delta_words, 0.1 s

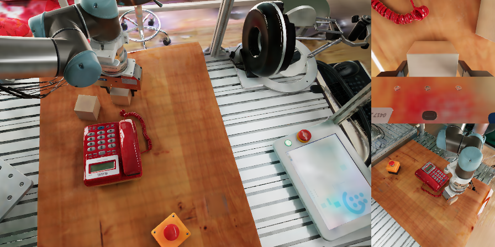R -156 780 503, 0 100 0, -100 0 8, 72. Camera 817, 7 89 45, 100 -8 0

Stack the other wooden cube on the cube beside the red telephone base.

R right 0 tipaway 0 close 41
